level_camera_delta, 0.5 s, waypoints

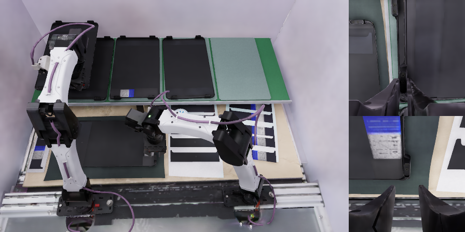R -47 902 347, -2 99 11, 100 1 2, 29. L -349 776 568, -46 89 7, -2 -9 100, 10. Camera 963, 3 87 50, 100 -3 0

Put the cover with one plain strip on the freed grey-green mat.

R502536499499500499499 L500498500500500499490
